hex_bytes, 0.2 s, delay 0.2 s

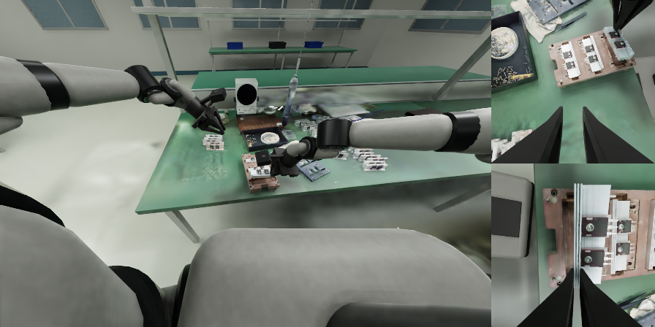R 103 393 330, -34 93 15, -14 -21 97, 5. L -86 275 438, 66 75 1, -8 8 -99, 20. Base. Camera 475, 0 72 70, 100 0 0

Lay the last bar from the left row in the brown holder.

7E57DA82781E7F480AFFF8078008038097FF807C73800800800
